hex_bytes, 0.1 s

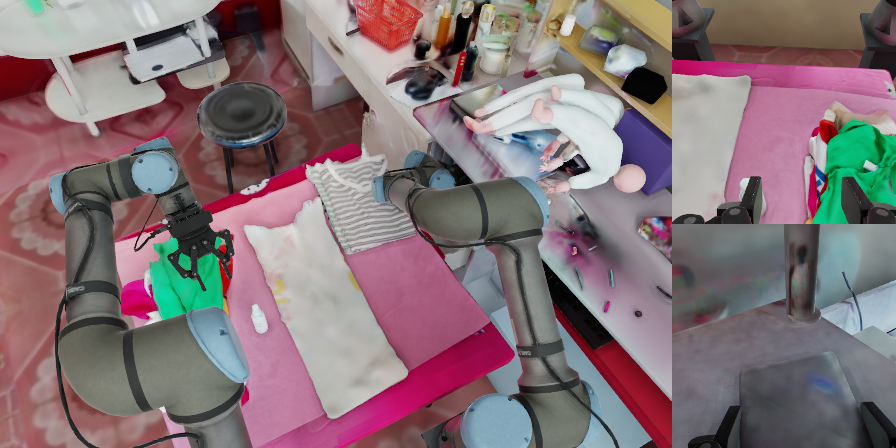R 494 1297 1015, 88 47 -9, -10 0 -99, 78. L -262 1009 566, 36 71 -61, -86 0 -51, 55. Camera 1469, 0 81 58, 100 0 0

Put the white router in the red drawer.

82F7F57E08208128009358008008008008008005FA
